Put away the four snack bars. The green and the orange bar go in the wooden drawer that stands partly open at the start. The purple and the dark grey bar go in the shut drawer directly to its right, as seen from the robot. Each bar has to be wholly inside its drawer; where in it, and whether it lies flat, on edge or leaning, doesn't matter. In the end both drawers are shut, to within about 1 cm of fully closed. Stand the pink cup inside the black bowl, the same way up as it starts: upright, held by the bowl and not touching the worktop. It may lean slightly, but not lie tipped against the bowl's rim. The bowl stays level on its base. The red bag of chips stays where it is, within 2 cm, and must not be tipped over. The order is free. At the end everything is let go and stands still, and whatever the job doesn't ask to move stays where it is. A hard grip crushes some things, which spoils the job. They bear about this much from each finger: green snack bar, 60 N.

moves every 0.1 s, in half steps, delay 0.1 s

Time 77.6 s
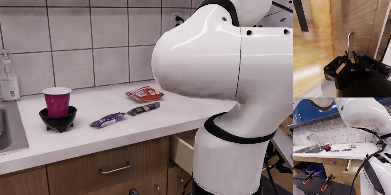C517 R603627464471580552461440570023e559475420

R496514490
R496516490
R496516490
R496516490
R496516490
R496516490
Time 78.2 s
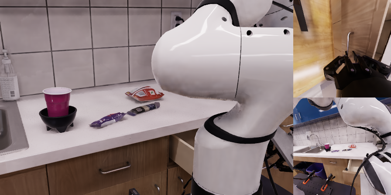C517 R603626464471580553462440570024e559474419

R510472470
R527426450494502497500
R529376453491498494500
R524342465490496490500
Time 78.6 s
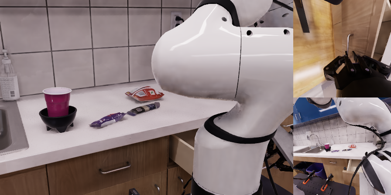C517 R603623461471581551462441571024e558470416

R497330483487494487500
R472334494484494487500
R442370502486494489540
R425404502487494490540
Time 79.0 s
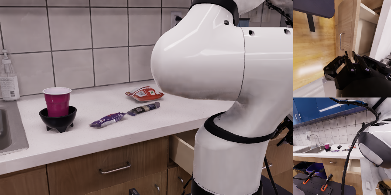C517 R604599460474586545456448574025e551455402

R417442499489494492540
R414468496489494492531
R417482499489496492521
R417490502489496492512
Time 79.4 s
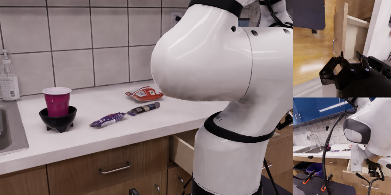C517 R590589462476589540452454575059e545446388

R418492506489496492500
R418492509490496493500
R421490512491496492500
R421490512491496492500
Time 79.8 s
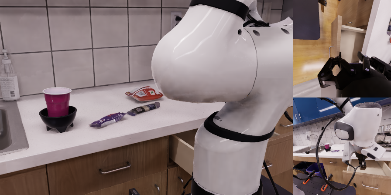C517 R576588464478591534449459576067e541443383

R421492515491496492500
R419492513491496492500
R421494515491496492500
R421494515490496490500
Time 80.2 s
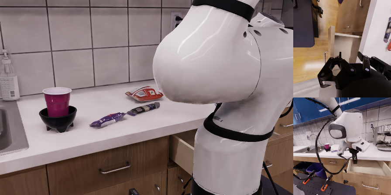C517 R561586466480593530445464576067e538442380

R419496516489498492500
R419496516490498493500
R419496516490498493500
R421498515491498492500
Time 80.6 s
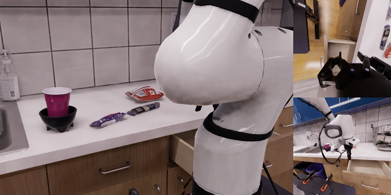C517 R547585469482595525442469576067e536441378

R422498516491498492500
R421500515490498493500
R421502517489498492500
R422502519489498492500
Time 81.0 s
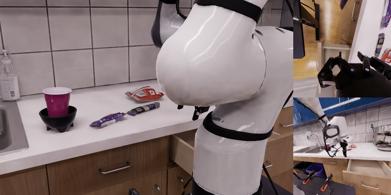C517 R532584471485596522440474575067e533441377

R421500523489498492500
R422502524487498493500
R422506524486498492500
R422510524483496492500
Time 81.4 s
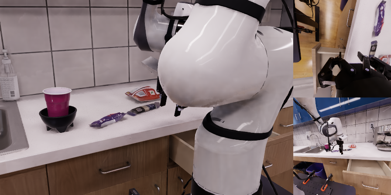C517 R518581474487597520438477575067e531441377

R424514526482496490500
R424516529482496487500
R425518530482498487500
R425520530482498487500
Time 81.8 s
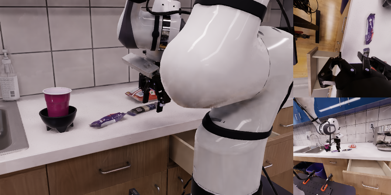C517 R503579476488598516435481574067e527442379

R425520530483498486500
R427520531483498486500
R427520531482496485500
R425520533482496485500
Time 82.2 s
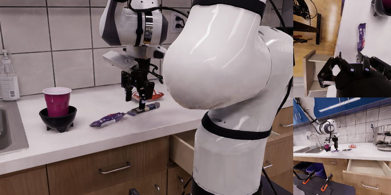C517 R488578479490599511433485573067e522444382

R455524529486498486500
R459524527486498486500
R468526524487500485500
R466524523487498485500
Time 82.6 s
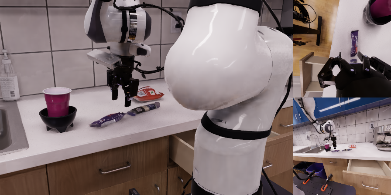C517 R477577481492599507432489572067e516446386

R477524520489500486500
R482524518487500487500
R489524517487500487500
R492524517490500487500
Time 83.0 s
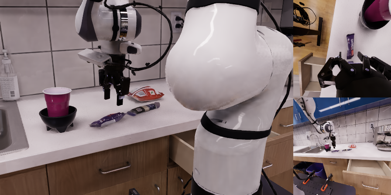C517 R471577483494600505431492572067e513448388

R492524514490500487500
R493526513490500487500
R494526511490500487500
R496524513490500487500
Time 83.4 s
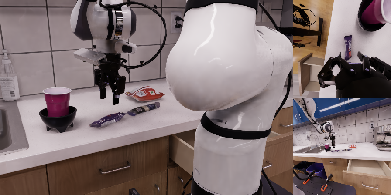C517 R467577484495600504431494572067e511449389

R496524513490498487500
R503524511491500489500
R509526511491500489500
R514526508491500489500
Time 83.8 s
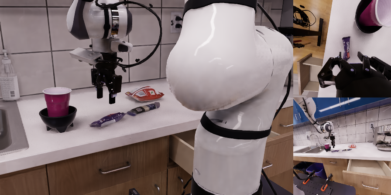C517 R465576484495600503430494571067e509450390

R516526507491500489500
R516526507493500490500
R517526506493500490500
R516522507494500492500
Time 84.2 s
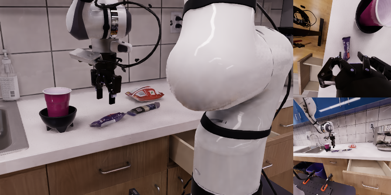C517 R465577484496600502430496571067e509450391

R511516508496500493500
R506508506
hold
hold
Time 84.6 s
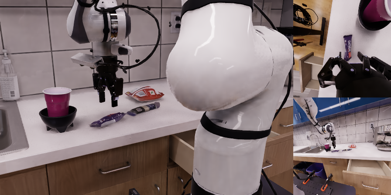C517 R467580486500600499430500571067e507452393

R499496496
R500496494
R501496496
R501496496
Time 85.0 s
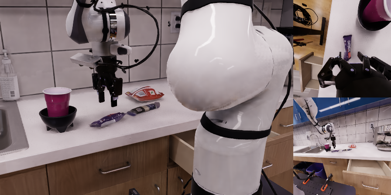C517 R466580486500600499430501571067e506452393

R501496496
R501496496
R501496496
R501496496
R501520496
R503540494
R501554496500498500500
R499550501
R494552509
R490548510504496504500
